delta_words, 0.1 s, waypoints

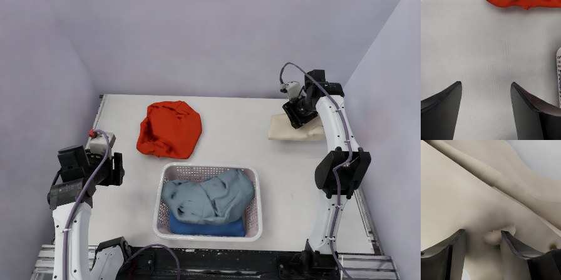R 345 773 569, -10 93 36, 83 -12 55, 37. L -310 733 346, 9 68 73, 99 0 -13, 57. Camera 926, 1 84 54, 100 -1 0

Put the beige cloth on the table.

R left 6 down 49 near 12 tipaway 3 ccw 4 tipleft 2 close 37 L right 0 tipaway 0 open 1
